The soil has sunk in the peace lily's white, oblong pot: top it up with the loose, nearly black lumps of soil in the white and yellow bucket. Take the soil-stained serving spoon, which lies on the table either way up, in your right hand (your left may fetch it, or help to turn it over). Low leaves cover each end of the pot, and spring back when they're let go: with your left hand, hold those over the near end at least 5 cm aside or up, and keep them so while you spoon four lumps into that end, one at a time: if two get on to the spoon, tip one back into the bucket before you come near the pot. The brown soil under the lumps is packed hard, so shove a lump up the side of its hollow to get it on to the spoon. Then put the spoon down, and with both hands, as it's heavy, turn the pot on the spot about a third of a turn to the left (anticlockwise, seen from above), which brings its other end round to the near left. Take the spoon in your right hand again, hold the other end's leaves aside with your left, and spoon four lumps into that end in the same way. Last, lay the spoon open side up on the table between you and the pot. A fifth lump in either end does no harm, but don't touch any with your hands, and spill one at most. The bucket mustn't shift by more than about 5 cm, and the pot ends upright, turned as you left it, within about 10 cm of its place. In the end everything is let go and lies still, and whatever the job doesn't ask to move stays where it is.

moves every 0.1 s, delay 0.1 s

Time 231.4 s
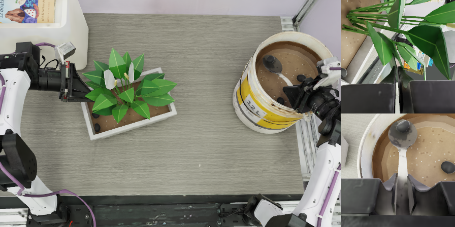C572 R592698343464541584593512534015 L455708337593536510537407495000

R496487498507495499490
R497487498507495499490
R497488499507495499490
R497489499506496499490
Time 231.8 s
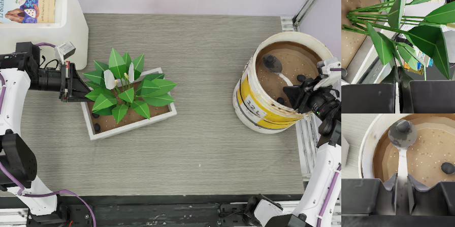C572 R592697343463540584593512535015 L455708337593536510537407495000

R497493500504497499490
R497496500502498499490
hold
hold
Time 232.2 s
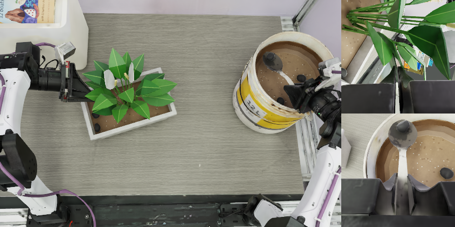C572 R591694343461536585592509538015 L455708337593536510537407495000

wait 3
R501502500
R501502500
R501502500
hold
R501502500
R497486486501502499490
R493471473503503497490
R482471464504505497490
R472474462504506497490
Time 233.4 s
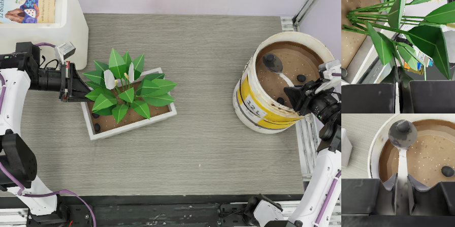C572 R590692339462535586592507538015 L455708337593536510537407495000

R469485467503506498490
R466505472498508502490
R468518476495510505490
R473521480494512505490
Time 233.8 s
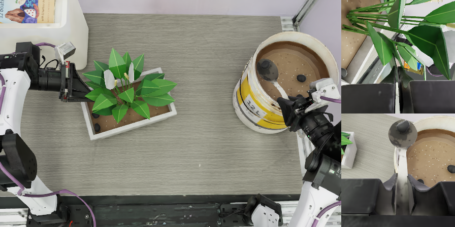C572 R579684328467529590593498536015 L455708337593536510537407495000

R475517482497514504490
R477515483499517503490
R482515487499518503490
R484512490501518504490
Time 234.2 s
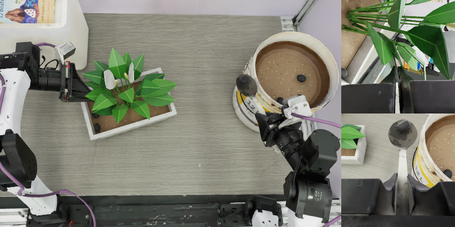C572 R563691318468532589594501534015 L455708337593536510537407495000

R486508493502520504490
R484510495502520505490
R482509493503518505490
R485505495504519506490
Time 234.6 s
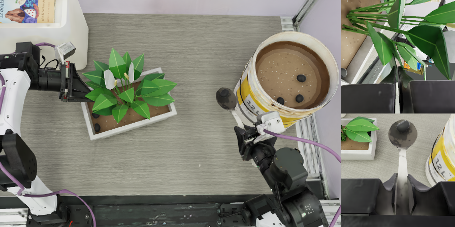C572 R553696312468533589594501533015 L455708337593536510537407495000

R485503495505518507490
R491499499505517507490
R488502498504515506490
R484504495503513506490
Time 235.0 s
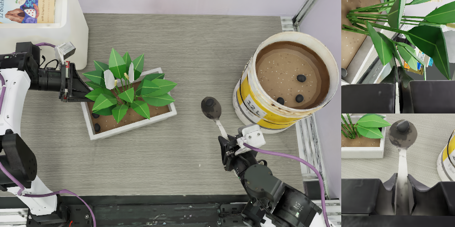C572 R543700307471531591595502530015 L455708337593536510537407495000

R475507490502509506490
R478506491502508505490
R481507491502509505490
R480507489502510505490
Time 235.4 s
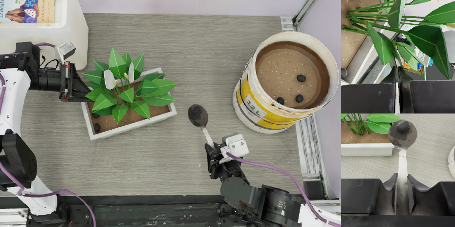C572 R534703302469531590595504532015 L455708337593536510537407495000

R475509484502508504490
R480508487502508503490
R482506487502509502490
R482501485503509504490
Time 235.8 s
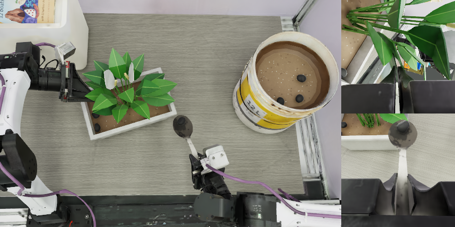C572 R524709296468533589595503533015 L455708337593536510537407495000

R477497481504508504490
R482497485504507503490
R482499487504507502490
R480497488505507502490
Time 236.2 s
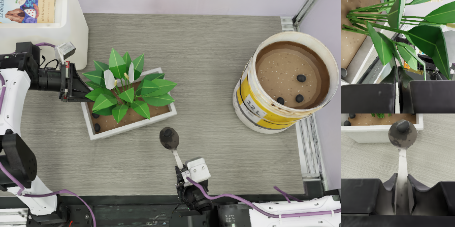C572 R515713288469536588595504532015 L455708337593536510537407495000

R473497485506506501490
R477497487506505501490
R477496491506504500490
R474493494506504500490
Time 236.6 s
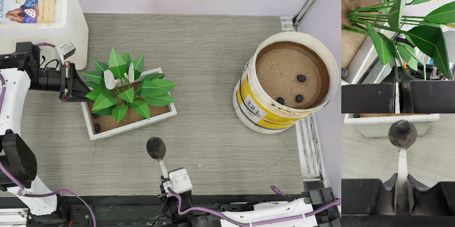C572 R505717282470538587595504531015 L455708337593536510537407495000

R466492493506503499490
R470494494506503499490
R469494497505502498490
R468493501504502498490
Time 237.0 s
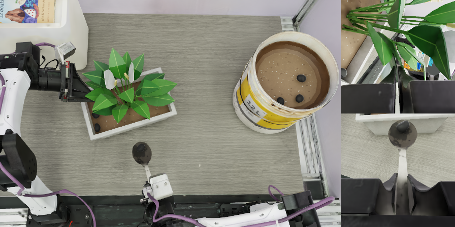C572 R494718279471539587595504530015 L455708337593536510537407495000

R460492503504502498490
R467495504503502497490
R468498509502501495490
R466497513500501495490
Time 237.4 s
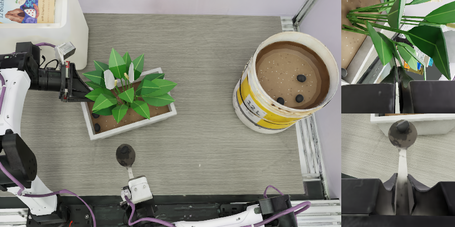C572 R482718278472540587596502530015 L455708337593536510537407495000

R460495516499501495490
R465496514499501496490
R470499520498500494490
R475500527496500493490
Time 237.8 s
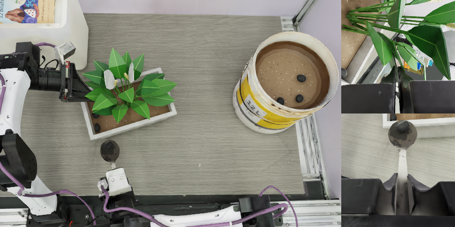C572 R471718281473544586596502529015 L455708337593536510537407495000

R472498535495500492490
R477498532496500493490
R490500533495498487490
R503503534493496481490
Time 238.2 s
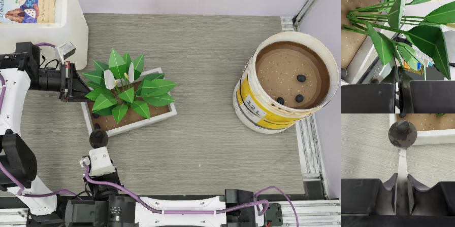C572 R462717291476551583596502527015 L455708337593536510537407495000

R508502530494496481490
R515503529494495477490
R520505524494494475490
R518506517495494477490
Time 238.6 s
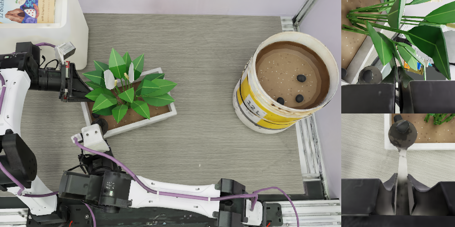C572 R462717301480560578595492530015 L455708337593536510537407495000

R516505514496495480490
R515504513497496483490
R512502513498497486490
R511501513499498488490
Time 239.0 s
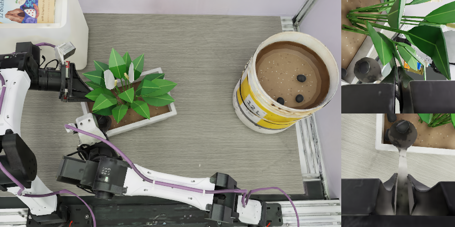C572 R464717305485567573592482536015 L455708337593536510537407495000

R512501513500499490490
R510501509503490481490
R509501505505481473490
R507501504508472464490
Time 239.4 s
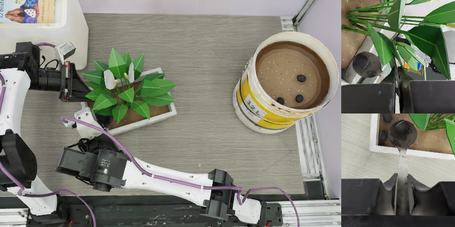C572 R465717308487569571588475541015 L455708337593536510537407495000

R508502503509468459490
R508498502508470461490
R507494500508473466490
R507493499510466459490
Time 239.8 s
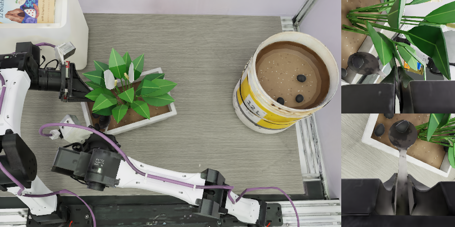C572 R465717310488569571563450559015 L455708337593536510537407495000

R508494498511457450490
R507494499511459453490
R506494500510465459490
R506497501508478471490
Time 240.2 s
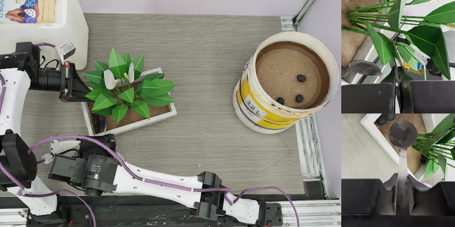C572 R465715310486569571517431570015 L455708337593536510537407495000

R505496502507488481490
R505497501505494488490
R505498500505497492490
R504498499504499494490
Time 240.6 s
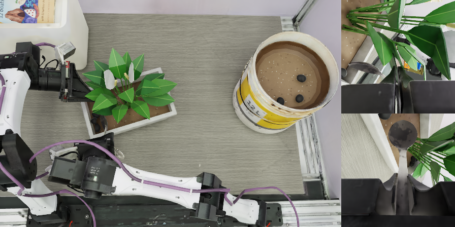C572 R465714310487569571496428570015 L455708337593536510537407495000

R504498499504500495490
R504498499504500495490
R503498501504500497490
R502497502503501498490
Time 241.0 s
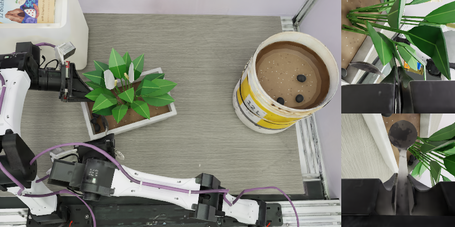C572 R465715309488569571492428569015 L455708337593536510537407495000

R502497502
R501498502
hold
hold
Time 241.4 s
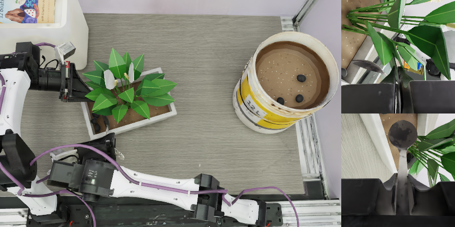C572 R466714310490567573491426567015 L455708337593536510537407495000

hold
hold
R497495498505501507490
R494490496511503514490
